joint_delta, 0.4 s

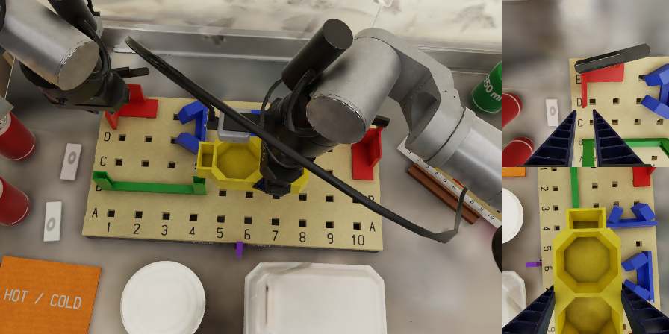R joints -81 -43 58 -87 -91 78 -119, 415 -9 149, 0 40 -92, 100 -2 -1, 77. L joints -69 54 -46 -74 69 87 57, 505 255 117, 21 0 -98, 1 -100 0, 24. Camera 149 13 857, 34 -2 -94, 5 -100 3

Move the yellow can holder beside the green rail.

R493554499355564512687459 L500500500500500500500499
